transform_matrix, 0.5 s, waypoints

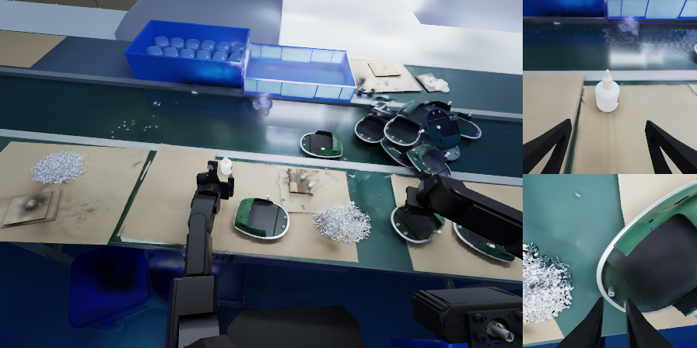R 407 -329 100, 9 -4 -100, -36 -93 1, 21. L 560 297 99, 90 -16 -41, -17 -99 0, 74. Camera 91 206 775, 57 -6 -82, -5 -100 5
right matrix: 0.928 -0.363 0.085 0.407 -0.361 -0.932 -0.041 -0.329 0.094 0.008 -0.996 0.100; gripper: 0.021
left matrix: 0.401 -0.171 0.900 0.560 -0.067 -0.985 -0.157 0.297 0.914 0.003 -0.406 0.099; gripper: 0.074

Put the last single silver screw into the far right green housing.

right matrix: 0.989 -0.140 0.048 0.473 -0.140 -0.990 0.001 -0.139 0.047 -0.008 -0.999 0.060; gripper: 0.022
left matrix: 0.401 -0.171 0.900 0.560 -0.067 -0.985 -0.157 0.297 0.914 0.002 -0.407 0.099
